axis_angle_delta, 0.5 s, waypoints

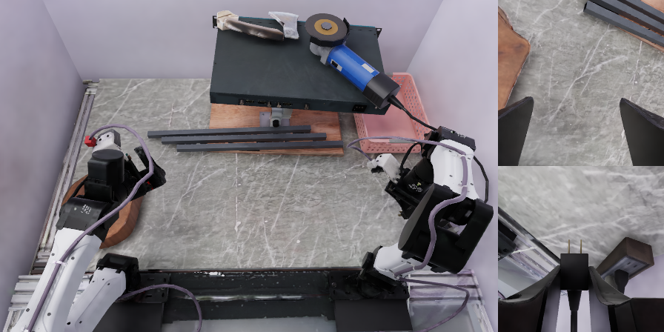R 169 -416 116, -4 12 -99, 79 -60 -10, 26. L 226 256 191, 80 -6 -60, 22 -90 39, 88. Camera -210 21 958, 52 -2 -85, -2 -100 2

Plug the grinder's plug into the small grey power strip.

right position: 2.4 -9.2 -0.6; rotation: -0.65 0.51 -0.57 33.3; gripper: 0.0
left position: 0.0 0.0 0.0; rotation: -0.37 -0.92 0.11 0.1
